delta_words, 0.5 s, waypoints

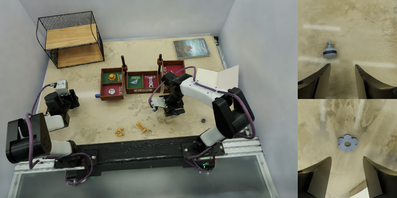R 130 845 385, -16 98 -7, -26 2 96, 60. L -427 854 457, -12 46 88, 99 -2 15, 46. Camera 902, -1 88 47, 100 1 0

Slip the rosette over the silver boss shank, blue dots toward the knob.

R open 1 L left 21 up 6 away 5 tipaway 3 ccw 9 tipleft 1 open 1
